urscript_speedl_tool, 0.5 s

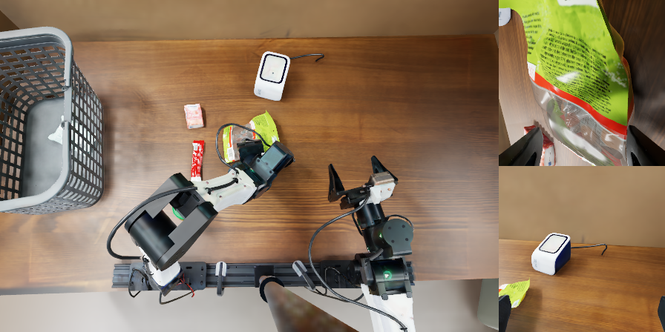R 243 701 222, -19 4 98, 98 3 19, 104. L -7 850 323, -14 69 71, 12 73 -68, 55. Camera 893, 0 95 30, 100 0 0

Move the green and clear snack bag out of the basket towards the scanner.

speedl(in_tool([0.000, 0.000, 0.000, 0.00, 0.00, 0.00]), a=5) # right
rq_move(0) # right
speedl(in_tool([-0.002, -0.002, -0.044, 0.03, 0.08, -0.01]), a=5) # left
rq_move(118) # left
